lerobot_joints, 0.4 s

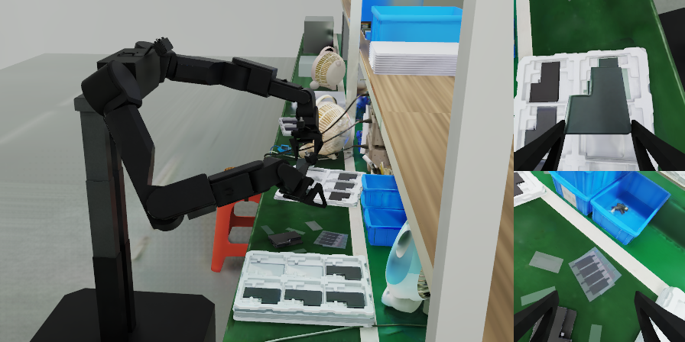R joints -33 27 26 -84 -33 21 56, 561 -171 135, 62 38 -69, 64 -75 16, 76. L joints 73 -40 -85 52 -3 -69 31, 522 279 115, 2 -58 -81, -98 17 -14, 65. Camera 579 -1760 805, -11 93 -34, 99 11 0
{"right_j1.pos": -33.3, "right_j2.pos": 27.3, "right_j3.pos": 26.3, "right_j4.pos": -83.8, "right_j5.pos": -32.9, "right_j6.pos": 20.7, "right_j7.pos": 56.0, "right_grip.pos": 76, "left_j1.pos": 73.1, "left_j2.pos": -39.9, "left_j3.pos": -85.1, "left_j4.pos": 51.6, "left_j5.pos": -2.6, "left_j6.pos": -69.0, "left_j7.pos": 31.0, "left_grip.pos": 65}

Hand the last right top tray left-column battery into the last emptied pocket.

{"right_j1.pos": -33.8, "right_j2.pos": 28.0, "right_j3.pos": 23.5, "right_j4.pos": -77.0, "right_j5.pos": -33.5, "right_j6.pos": 17.6, "right_j7.pos": 56.1, "right_grip.pos": 78, "left_j1.pos": 75.1, "left_j2.pos": -39.2, "left_j3.pos": -89.9, "left_j4.pos": 45.4, "left_j5.pos": -9.5, "left_j6.pos": -68.9, "left_j7.pos": 38.3, "left_grip.pos": 52}
